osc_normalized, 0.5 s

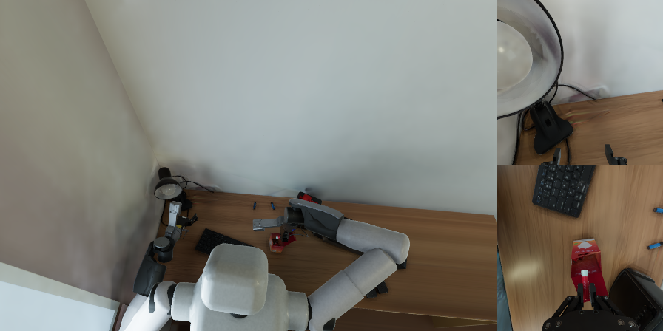R 322 -153 178, 3 4 -100, 100 4 3, 9. L 401 293 127, 81 -10 -58, -13 -99 0, 70. Camera -89 -8 1362, 54 2 -84, 9 -100 3

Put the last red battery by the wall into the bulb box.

[0.003, 0.004, -0.176, 0.002, 0.005, 0.001, 1.00, 0.000, 0.000, 0.000, 0.000, 0.000, 0.000, -1.00]
